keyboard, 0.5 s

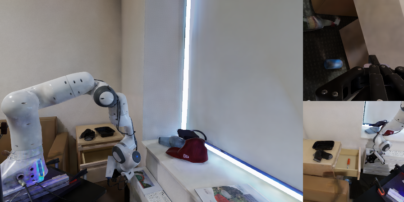R -275 681 1106, -58 66 48, -6 -63 78, 0. Camera 530, 0 13 99, 100 -3 0

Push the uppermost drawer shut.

> a27 w55
